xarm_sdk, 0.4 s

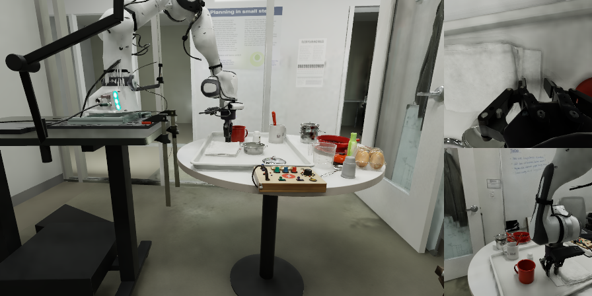R 467 127 28, 0 -2 -100, 22 98 -1, 40. Camera 414 -1073 293, 2 97 -24, 100 -2 0
arm.set_servo_cartesian([467.2, 127.4, 27.5, -179.2, 0.2, 167.4])
arm.set_gripper_position(384)

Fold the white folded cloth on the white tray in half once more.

arm.set_servo_cartesian([468.9, 129.7, 19.7, -180.1, -0.4, 167.0])
arm.set_gripper_position(0)
